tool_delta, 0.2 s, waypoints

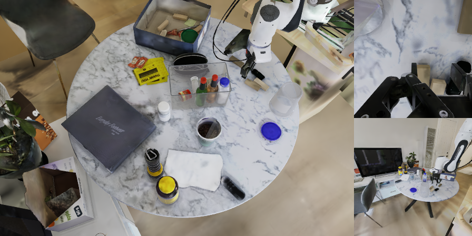R 325 1044 761, -1 100 -3, 62 3 78, 53. Camera 1094, 0 89 45, 100 0 0

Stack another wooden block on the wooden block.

R490494506496501500499
